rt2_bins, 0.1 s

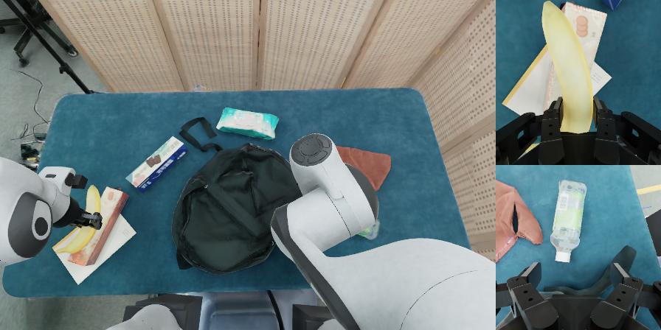R 344 -201 149, -8 -34 -94, -98 18 2, 81. L 264 438 134, -8 -1 -100, 0 -100 1, 34. Camera 172 -3 856, 38 3 -93, 7 -100 -1

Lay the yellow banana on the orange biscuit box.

0 129 120 122 126 128 126 13 128 128 128 128 128 128 153
